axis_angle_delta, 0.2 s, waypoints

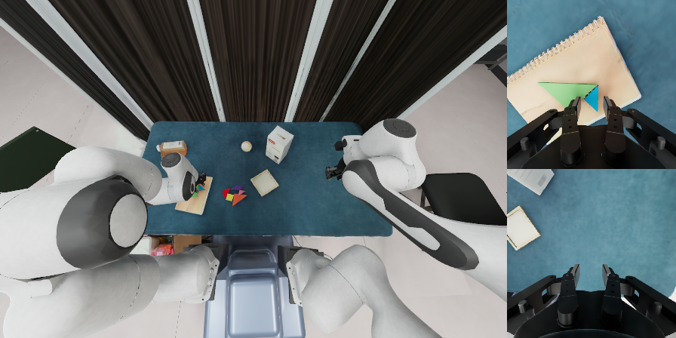R 358 -336 244, 0 0 -100, 6 -100 0, 36. L 354 300 42, 0 0 -100, 79 -62 0, 36. Camera 104 2 879, 40 1 -92, 3 -100 0

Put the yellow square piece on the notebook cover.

right position: 0.0 0.0 0.0; gripper: 3.6
left position: -0.3 -1.1 1.5; rotation: 0.00 0.01 -1.00 9.4; gripper: 3.6
